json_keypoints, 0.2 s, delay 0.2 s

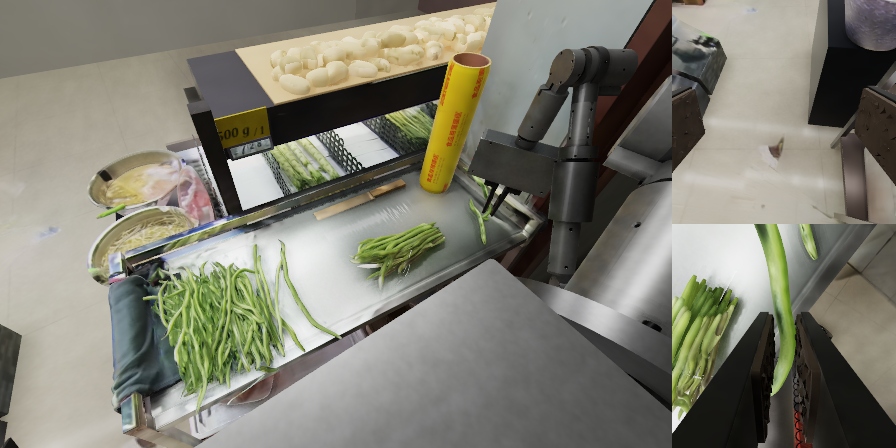R 313 -579 157, 0 4 -100, -86 -50 -2, 9. L 438 455 -15, 79 3 -61, 2 -100 -2, 78. Base. Head -32 49. Camera 74 -32 661, 56 -35 -75, -53 -85 0
{"right": {"points": [312.4, -584.2, 277.3, 325.3, -571.8, 157.7, 300.1, -586.4, 157.0]}, "left": {"points": [342.8, 451.5, 58.1, 439.3, 406.6, -15.8, 436.9, 504.3, -13.7]}, "base": [0.0, 0.0, 0.000], "head": [-0.551, 0.850]}

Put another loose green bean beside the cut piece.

{"right": {"points": [317.0, -593.2, 240.6, 329.3, -584.1, 121.0, 307.9, -596.3, 120.4]}, "left": {"points": [342.9, 451.7, 58.1, 439.3, 406.6, -15.8, 437.0, 504.2, -13.7]}, "base": [0.0, 0.0, 0.001]}
